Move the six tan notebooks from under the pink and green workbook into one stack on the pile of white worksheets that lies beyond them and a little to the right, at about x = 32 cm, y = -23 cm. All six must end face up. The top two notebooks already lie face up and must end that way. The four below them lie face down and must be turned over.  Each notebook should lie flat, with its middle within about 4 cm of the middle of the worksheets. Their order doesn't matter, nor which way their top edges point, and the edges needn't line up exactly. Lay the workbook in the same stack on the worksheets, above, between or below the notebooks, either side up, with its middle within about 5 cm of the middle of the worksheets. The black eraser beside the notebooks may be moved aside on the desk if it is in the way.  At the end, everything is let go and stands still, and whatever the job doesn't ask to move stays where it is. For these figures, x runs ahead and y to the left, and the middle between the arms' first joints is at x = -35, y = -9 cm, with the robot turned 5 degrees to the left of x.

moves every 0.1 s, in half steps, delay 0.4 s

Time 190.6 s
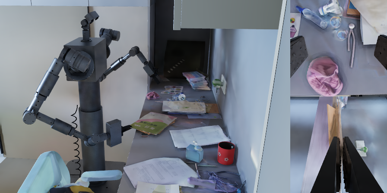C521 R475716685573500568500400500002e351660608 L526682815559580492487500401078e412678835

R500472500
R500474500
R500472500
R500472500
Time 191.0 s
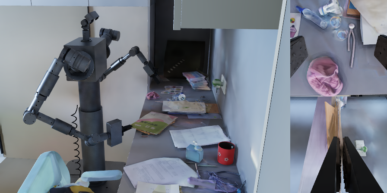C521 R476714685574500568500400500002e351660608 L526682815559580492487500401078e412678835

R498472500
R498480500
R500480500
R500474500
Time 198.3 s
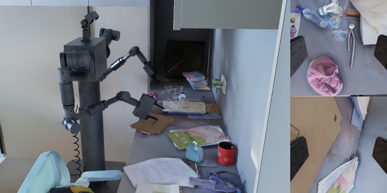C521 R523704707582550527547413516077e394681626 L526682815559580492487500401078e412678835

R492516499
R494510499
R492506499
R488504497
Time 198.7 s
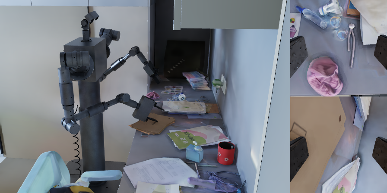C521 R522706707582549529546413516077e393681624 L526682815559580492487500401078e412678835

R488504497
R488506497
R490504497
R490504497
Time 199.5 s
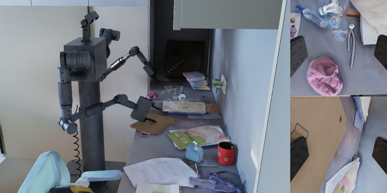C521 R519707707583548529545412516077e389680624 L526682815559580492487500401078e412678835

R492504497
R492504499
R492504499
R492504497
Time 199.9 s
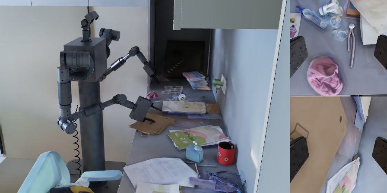C521 R518707707583548529545412516077e388680624 L526682815559580492487500401078e412678835

R490506497
R492504499
R496504498
R498506498
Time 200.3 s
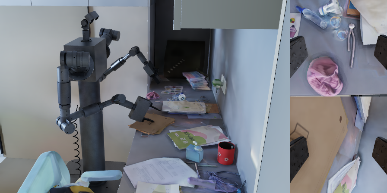C521 R516707707583548529545412516077e387680623 L526682815559580492487500401078e412678835

R498504498
R498504498
R498504498
hold
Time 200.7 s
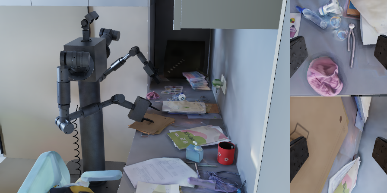C521 R515707707583548529545412516077e385679623 L526682815559580492487500401078e412678835

R498504498
R498504498
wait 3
R490504497
R479504496
R475504497500502502500
R477504496
R481506496
R483506496
R490504497
R494492497
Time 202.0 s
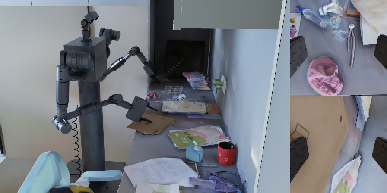C521 R512707707583548529545412515077e382678623 L526682815559580492487500401078e412678835

R494480499
R496476498
R498470500
R498472500
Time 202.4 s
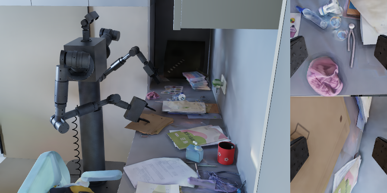C521 R509707706583548529546412515077e379677622 L526682815559580492487500401078e412678835

R500486500
hold
hold
hold
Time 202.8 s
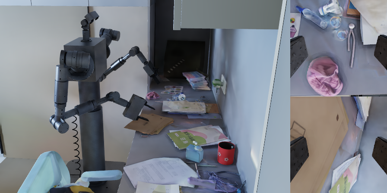C521 R508703705582550528547413515077e379677622 L526682815559580492487500401078e412678835

hold
R499498490500502498500e492496501
R498502464499506492500e474490483
R493504432500508486500e453480457
R476504414500504480500e432466435
R454500413500498478500e417450421
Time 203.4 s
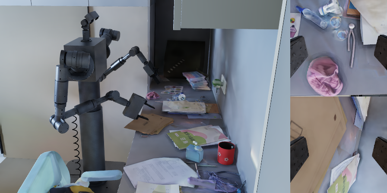C521 R507702705582549528547413515077e378677621 L526682815559580492487500401078e412678835

R427500422500488480500e406432416
R403500444500478484500e406418416
R384502467501472492500e413408421
R374502488502468498500e422404432
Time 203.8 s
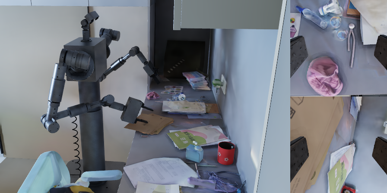C521 R504701691589538525536408512077e367671612 L526682815559580492487500401078e412678835

R379506499502470504500e440412446
R398506505501474506500e456428463
R436504503503484506500e475456477
R474502501500494502500e487480495
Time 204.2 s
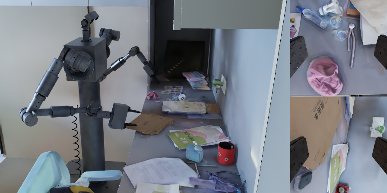C521 R483700682587529541525404515077e349655596 L526682815559580492487500401078e412678835

R496500500
hold
hold
hold
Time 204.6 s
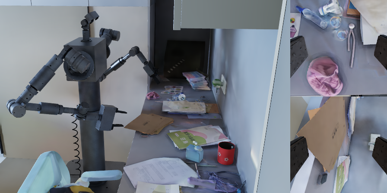C521 R465701682578531555525405518077e341642588 L526682815559580492487500401078e412678835

R498510498506498495500
R496522496509496489500
R495530491511498489500
R499516494507498493500
R498514496507496493500
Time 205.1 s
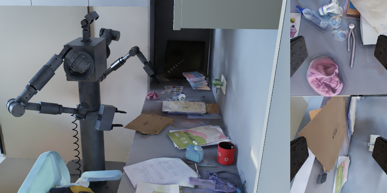C521 R465701683578529556524404517077e339641591 L526682815559580492487500401078e412678835

R495520494511496489500
R497524494511496487500
R500514498507498493500
R506512503507498493493
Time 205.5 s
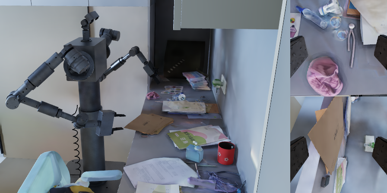C521 R464706682578520559516402512077e334639610 L526682815559580492487500401078e412678835

R511518507509496489493
R511522507507496489500
R517512512505498493489
R522506516504500498489
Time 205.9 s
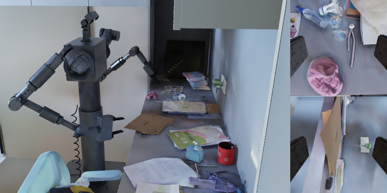C521 R463710681577511563509401507075e337644613 L526682815559580492487500401078e412678835

R520504518502500498500
R520506518502500496489
R522506518504500496489
R522504518
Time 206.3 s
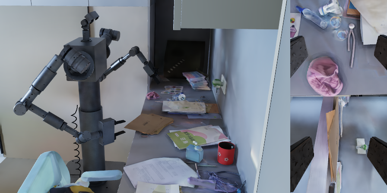C521 R466714683576504564503400502063e342651616 L526682815559580492487500401078e412678835

R513506511502500500482
R504506502500500500482
R500508500500500500477
R500510500500500500482
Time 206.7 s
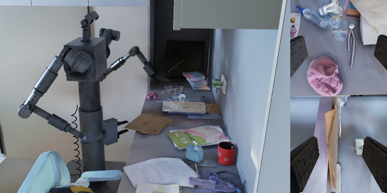C521 R470715687576501565501400500051e345655618 L526682815559580492487500401078e412678835

R500508500500500500477
R500508500500500498481
R500506500
hold
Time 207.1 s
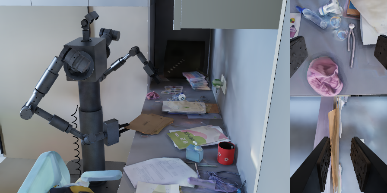C521 R471717688576501565501400500021e347656618 L526682815559580492487500401078e412678835

R500488500
R500476500
R502472498
R500472498
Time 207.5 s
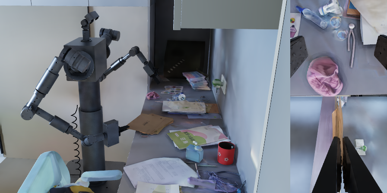C521 R471717688576500565499400500001e348657619 L526682815559580492487500401078e412678835

R498472500
R498472500
R500474500
R500478500
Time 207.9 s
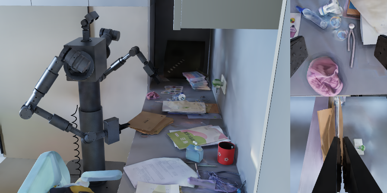C521 R472713688577499564500400500001e346656618 L526682815559580492487500401078e412678835

R500476500
R500474500
R498472500
R498472500
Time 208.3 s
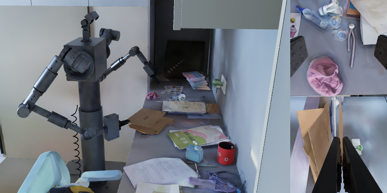C521 R472707688577499564499400500001e344653617 L526682815559580492487500401078e412678835

R500474500
R500472500
R500474498
R498478498
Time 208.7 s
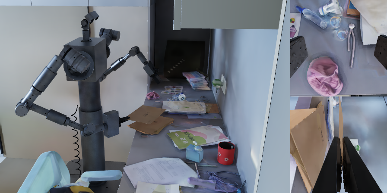C521 R472701688577499564499400500001e342651615 L526682815559580492487500401078e412678835

R498490500
hold
hold
hold
